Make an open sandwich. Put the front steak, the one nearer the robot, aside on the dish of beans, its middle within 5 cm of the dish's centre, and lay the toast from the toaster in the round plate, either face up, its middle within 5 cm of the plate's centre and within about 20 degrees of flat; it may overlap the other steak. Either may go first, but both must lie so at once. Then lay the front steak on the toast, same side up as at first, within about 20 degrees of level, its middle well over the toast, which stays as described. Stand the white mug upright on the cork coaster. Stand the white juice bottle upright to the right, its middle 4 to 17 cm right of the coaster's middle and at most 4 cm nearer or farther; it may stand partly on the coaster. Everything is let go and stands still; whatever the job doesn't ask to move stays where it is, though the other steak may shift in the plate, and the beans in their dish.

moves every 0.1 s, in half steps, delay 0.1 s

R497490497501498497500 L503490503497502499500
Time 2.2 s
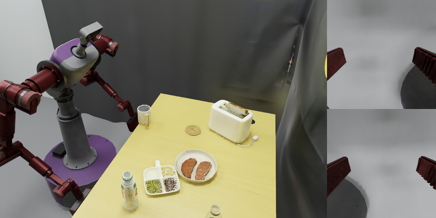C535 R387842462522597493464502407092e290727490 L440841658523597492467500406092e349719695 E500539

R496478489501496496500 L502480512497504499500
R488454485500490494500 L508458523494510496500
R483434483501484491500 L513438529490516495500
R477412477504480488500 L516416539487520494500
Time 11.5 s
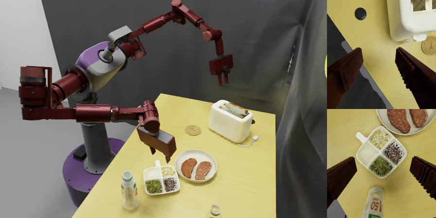C535 R499694444513598516582499443074e405600407 L591677578520595475422500437044e518583664 E500539

R587556563494478505500 L534490371496494497500
R583558565494478505500 L530492371496494497500e526530391
R579560564494478505500 L526494373496494497500e518534388
R564556556495482504500 L519496390498496496500
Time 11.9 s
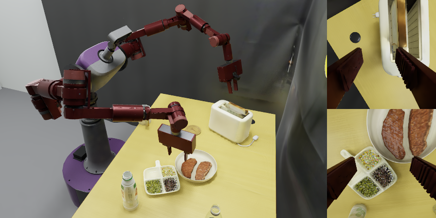C535 R518706457507599513590499457074e427609419 L600675551524593473426500433043e523588641 E500539

R552548549497486504500 L513496405499496498500
R532536531497490504500 L507500435
R514526516 L502504462498498501500
R505512506 L499502483
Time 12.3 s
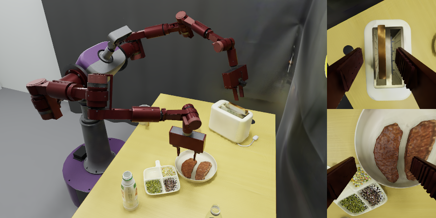C535 R525714464504599511593501464074e438616429 L602674536526593473428500431043e524592626 E500539

L498500496
hold
hold
R504508498
R507516497
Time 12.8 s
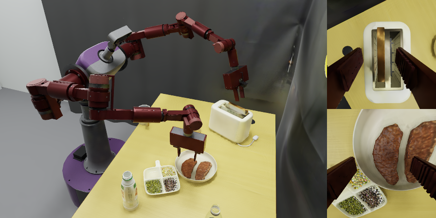C535 R526715464504599511593501464074e439618429 L602674536526593473428500431043e524593625 E500539

R506536499
R506554499
R502560499
R500560500
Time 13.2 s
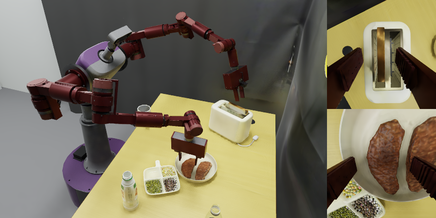C535 R527725464504599512593501464074e441623430 L602674536526593473428500431043e524593625 E500539

R499542498
R497524499
R498510501
hold
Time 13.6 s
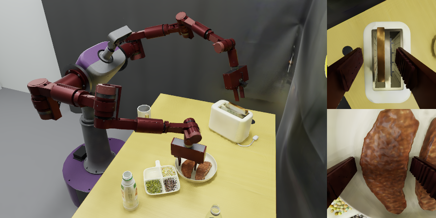C535 R527731464504599512593501464074e442627430 L602674536526593473428500431043e524593625 E500539

hold
hold
R500500500500500500478
R498502501500500500478
R498502501500500500490
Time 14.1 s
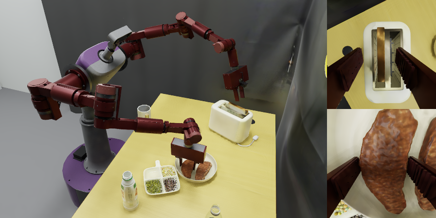C535 R527731464504599512593501464062e442627430 L602674536526593473428500431043e524593625 E500539

R500500500500500500490
R499500498500500500490
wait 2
R500486500
R500474500
R488450493500498500490
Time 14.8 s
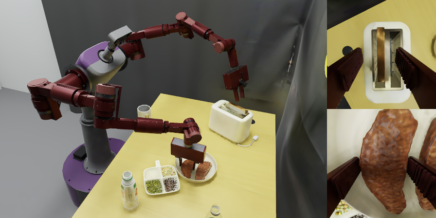C535 R527730464503599511594501465062e441625429 L602674536526593473428500431043e524593625 E500539

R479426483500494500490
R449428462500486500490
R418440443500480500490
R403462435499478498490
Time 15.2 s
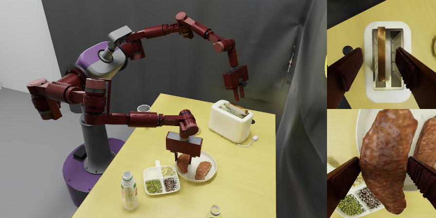C535 R516715458502599512597501475055e432617421 L602674536526593473428500431043e524593625 E500539

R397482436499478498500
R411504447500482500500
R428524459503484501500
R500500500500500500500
